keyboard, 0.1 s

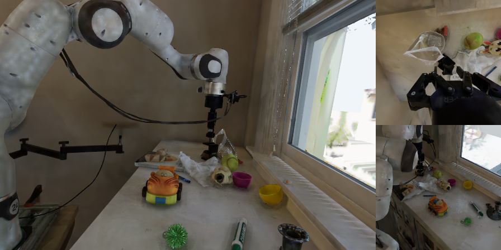R 110 158 888, 1 100 1, -17 1 -99, 65. Camera 266, 1 14 99, 100 -8 0

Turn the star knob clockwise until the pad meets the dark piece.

> e1 x10
